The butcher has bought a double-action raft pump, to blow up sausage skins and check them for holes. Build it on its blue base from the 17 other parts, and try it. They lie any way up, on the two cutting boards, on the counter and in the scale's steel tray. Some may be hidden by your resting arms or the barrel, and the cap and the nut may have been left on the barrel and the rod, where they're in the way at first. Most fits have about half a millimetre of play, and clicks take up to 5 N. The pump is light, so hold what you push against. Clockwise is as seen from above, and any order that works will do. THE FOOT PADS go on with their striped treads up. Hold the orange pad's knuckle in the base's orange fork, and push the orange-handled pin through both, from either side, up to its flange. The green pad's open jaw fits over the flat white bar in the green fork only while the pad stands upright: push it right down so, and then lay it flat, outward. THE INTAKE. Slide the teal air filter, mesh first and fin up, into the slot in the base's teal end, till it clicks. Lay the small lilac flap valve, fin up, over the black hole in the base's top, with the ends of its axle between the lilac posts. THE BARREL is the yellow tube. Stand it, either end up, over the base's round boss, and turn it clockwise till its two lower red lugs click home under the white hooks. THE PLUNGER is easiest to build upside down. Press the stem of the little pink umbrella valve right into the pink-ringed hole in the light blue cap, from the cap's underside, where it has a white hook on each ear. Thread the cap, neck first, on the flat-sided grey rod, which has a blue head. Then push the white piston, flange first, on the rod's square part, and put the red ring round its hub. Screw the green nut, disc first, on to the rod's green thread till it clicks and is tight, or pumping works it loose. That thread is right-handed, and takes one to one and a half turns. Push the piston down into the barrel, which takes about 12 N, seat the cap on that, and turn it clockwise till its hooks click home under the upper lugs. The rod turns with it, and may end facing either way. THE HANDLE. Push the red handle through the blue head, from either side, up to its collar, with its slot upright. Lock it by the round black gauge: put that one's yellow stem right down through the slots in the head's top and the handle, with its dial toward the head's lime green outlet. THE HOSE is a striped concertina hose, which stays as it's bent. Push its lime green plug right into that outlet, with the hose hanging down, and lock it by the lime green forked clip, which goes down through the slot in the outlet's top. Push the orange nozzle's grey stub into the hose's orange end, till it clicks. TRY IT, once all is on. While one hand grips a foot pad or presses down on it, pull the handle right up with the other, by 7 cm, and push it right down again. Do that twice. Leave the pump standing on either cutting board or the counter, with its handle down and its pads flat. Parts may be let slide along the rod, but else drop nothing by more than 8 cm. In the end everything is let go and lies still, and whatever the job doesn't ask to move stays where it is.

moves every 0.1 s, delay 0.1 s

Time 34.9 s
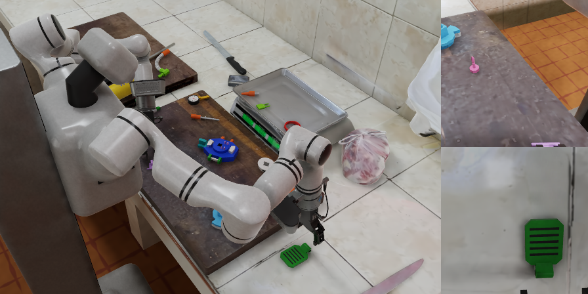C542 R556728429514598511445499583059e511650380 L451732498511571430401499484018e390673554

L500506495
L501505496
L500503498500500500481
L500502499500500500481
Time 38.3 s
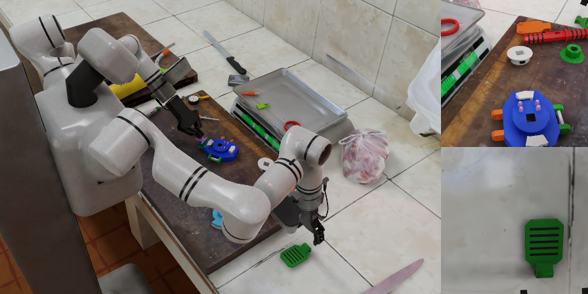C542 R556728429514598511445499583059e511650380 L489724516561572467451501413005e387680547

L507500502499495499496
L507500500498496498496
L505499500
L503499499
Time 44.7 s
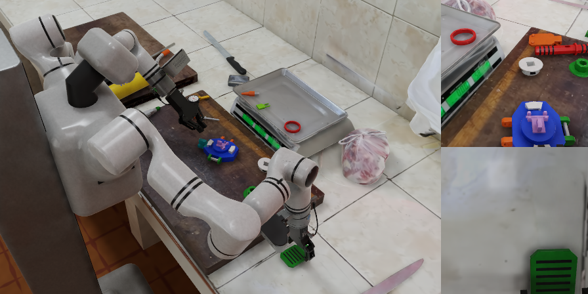C542 R551740425515598511445499583059e505656376 L490718518564570470457500410015e387680547

R500505501
R500505501
R500506501
R500508502
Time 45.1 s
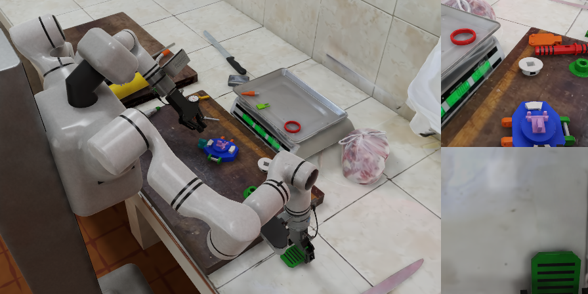C542 R552742425515598511445499583059e505657376 L490718518564570470457500410015e387680547

R500505502
R499502501500500500477
R499501501500500500477
R499501501500500500485
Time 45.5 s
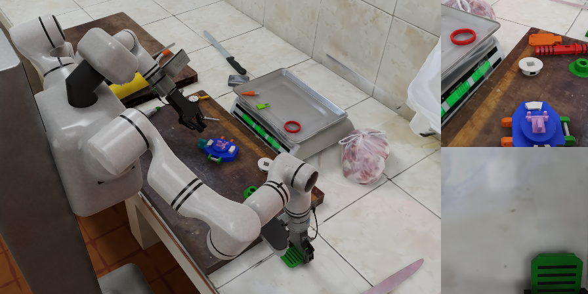C542 R552743425515598511445499584050e505658377 L490718518564570470457500410015e387680547

R499501501500500500487
R499501501500500500487
R499501501500500500487
hold
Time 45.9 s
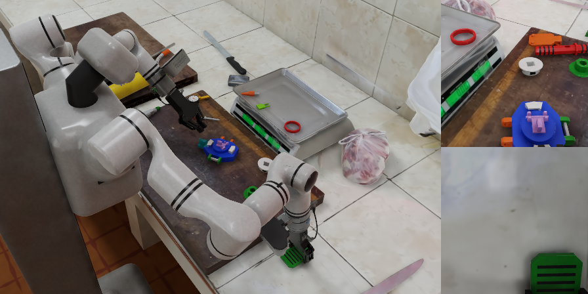C542 R552743425515598510445500584049e505657377 L490718518564570470457500410015e388679548

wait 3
R497486503500501501490 L506494491505505501540
R496471506501502502490 L511489483510509502540
R500474505 L510489484508508500532
R494482511501506504490 L505495493515518494513
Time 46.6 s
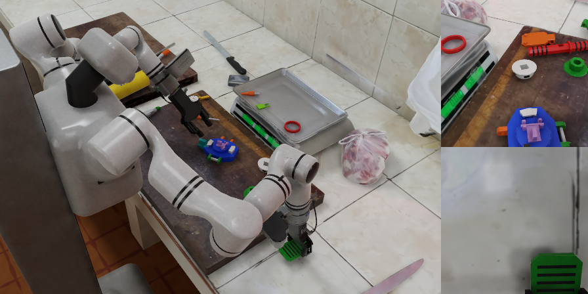C542 R550738427514598511447498585049e506655377 L491716515562573471453505412046e393678550

R486483521503512508490 L500501499524529490500
R491485521503508506490 L500501501518521492500
R489489519502508507490 L500501502519522492500
R485488524502512509490 L500501501526531488500
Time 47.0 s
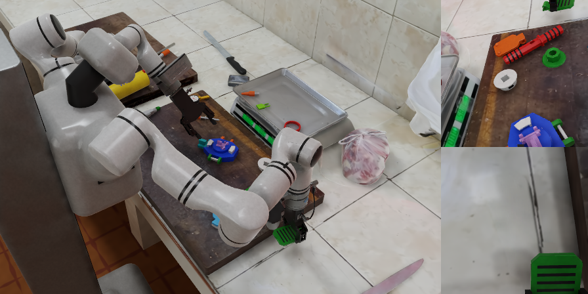C542 R547731433507599513459491591049e510653381 L493715513561573470429535439058e395673555

R482486532503513510490 L500500502529534487500
R482487531503514510490 L500501503530534487500
R482487530502514511490 L501500502530535486500
R482488530501513511490 L500500502530535486500
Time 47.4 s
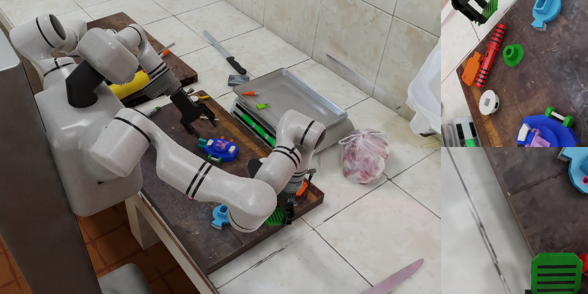C542 R541727443497599515477484596049e514653388 L493715513561574470422562492058e395667559

R482488532501513511490 L500500502530535487500
R481488531501513511490 L500500501530535487500
R482488531500513511490 L501499502529535486500e502486507
R482489530500513512490 L501499502530536486500e501486506
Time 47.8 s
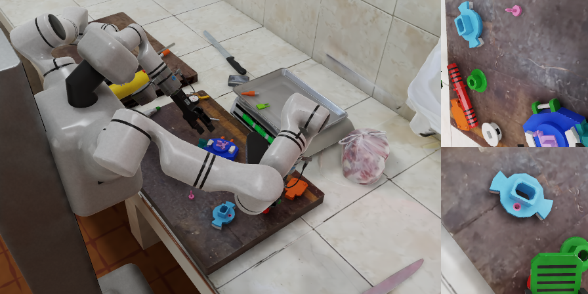C542 R533722456483597519504482598049e518652398 L493715513561574470456562564058e396659564

R481489531499513512490 L500501501529535487500
R481489530499514512490 L500500501529535486500
R480489531499513512490 L507494493522524493500
R481491530498513512490 L513488483514514500500
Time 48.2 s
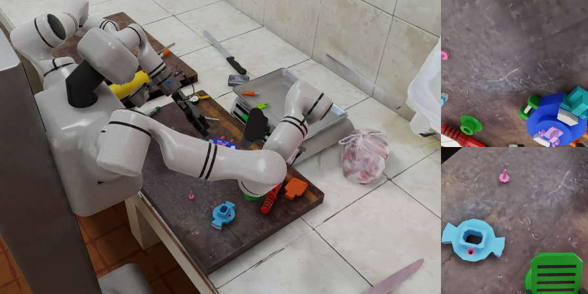C542 R525718468471593522527486595049e520652408 L493715512560574471506532594058e399653566

R481491531497512512490e499502530 L518482472512515501500
R481492530497512512490 L516485473511515502500
R482494526497510510490 L517484474511515501500
R486494520498508508490 L515485476510513501500
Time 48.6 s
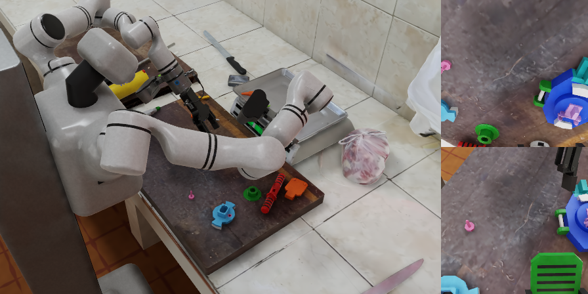C542 R519715480461589524546496589049e520652419 L498709503553580472526516595058e417645565

R492496513499504505490 L510491484507508501500
R497498505 L508493487506507501500
R499499501 L507494488506508502500
L508493487505508501500
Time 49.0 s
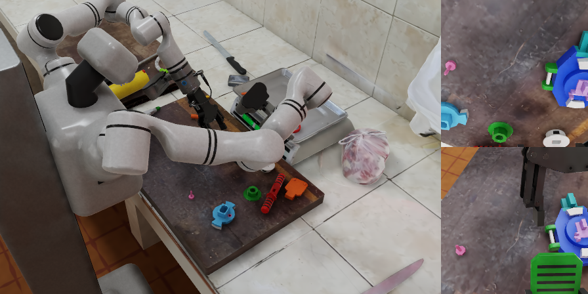C542 R516714484457587525551500586049e519652423 L502705497549583474538507592058e429638560

L507495489504506501500
L504497493502503501500
L503497495502502501500
L503498496502503501500
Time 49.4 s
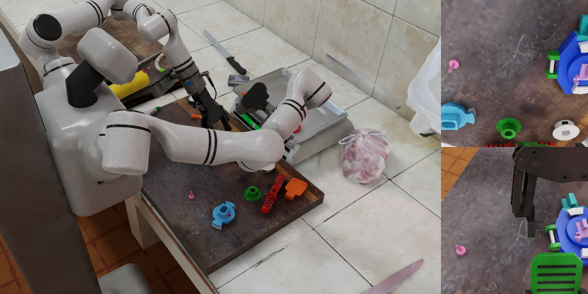C542 R516714484457587525551500586049e519652423 L504703493546585474544504590058e434635557

L504497494502503500500
L504497494502503501500
L503497494502503501500
L504497495502502500500
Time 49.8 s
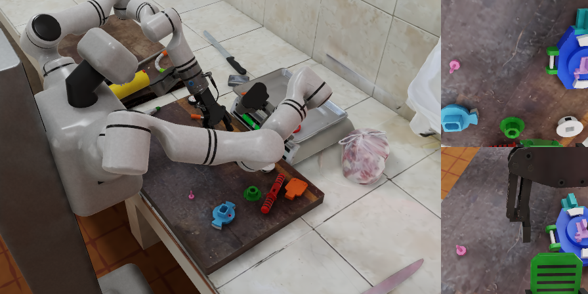C542 R516714484457587525551500586049e519652423 L506701491544586475549501587058e437633554

L502499497
hold
hold
hold
